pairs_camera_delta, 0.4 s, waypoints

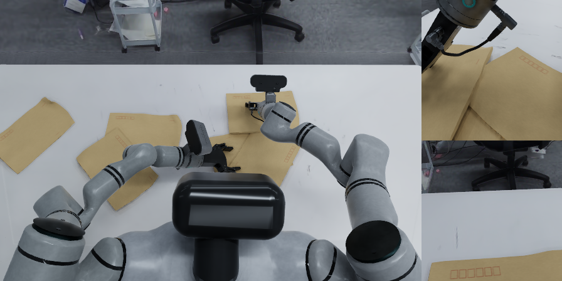R 167 -121 1093, 0 -22 98, 100 1 0, 64. L 65 57 1006, 76 6 65, 29 85 -43, 64. Camera 944, 0 -45 -89

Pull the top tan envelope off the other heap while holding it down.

R: position x=+40 y=-4 z=+4 rotation rx=+1.8 ry=+0.9 rz=+1.3 | L: position x=-3 y=+3 z=+3 rotation rx=-0.1 ry=-0.5 rz=+0.4
